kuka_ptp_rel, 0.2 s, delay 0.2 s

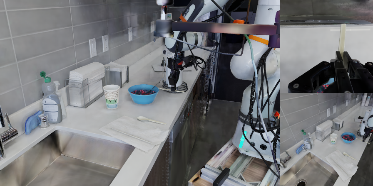R joints -30 -2 19 -148 3 148 -33, 434 -86 105, 1 1 -100, -31 95 0, 10. Camera -224 912 555, 62 -69 -37, -75 -67 -1

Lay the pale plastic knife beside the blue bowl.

PTP_REL {A1 0.25, A2 5.84, A3 -1.26, A4 3.79, A5 -2.32, A6 1.77, A7 0.35}
GRIP(0.0)
